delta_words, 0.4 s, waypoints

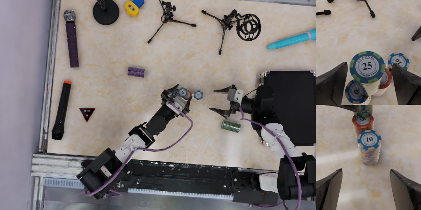R 225 1202 81, -94 26 23, 25 3 97, 66. L 97 1166 108, 63 14 76, 77 0 -64, 66. Camera 1281, 0 100 5, 100 0 0

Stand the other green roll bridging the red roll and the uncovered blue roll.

R right 35 down 5 near 35 tipnear 8 cw 2 tipright 20 close 1 L left 55 up 12 near 51 tipnear 2 cw 2 tipleft 3 open 1
